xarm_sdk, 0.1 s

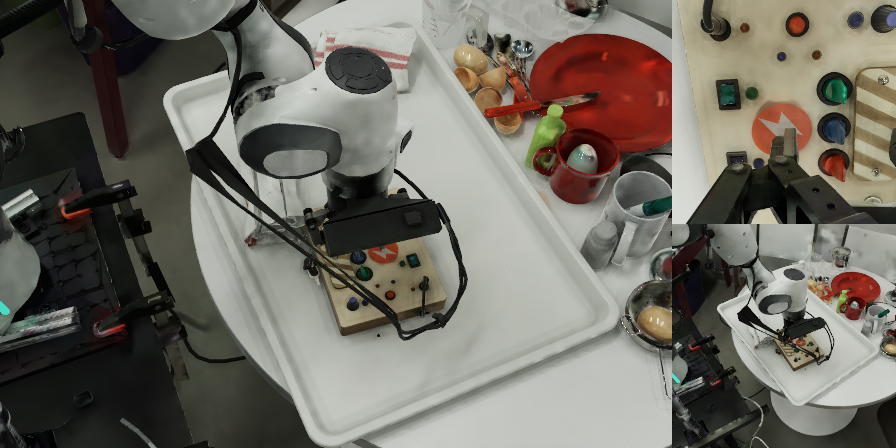R 474 -149 66, 1 -1 -100, -99 16 -1, 58. Camera 201 -725 1060, 22 52 -83, 92 -39 0
arm.set_servo_cartesian([473.9, -148.8, 66.0, -179.2, -0.6, -99.0])
arm.set_gripper_position(588)

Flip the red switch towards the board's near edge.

arm.set_servo_cartesian([491.0, -156.2, 61.3, -179.9, 0.2, -98.0])
arm.set_gripper_position(625)
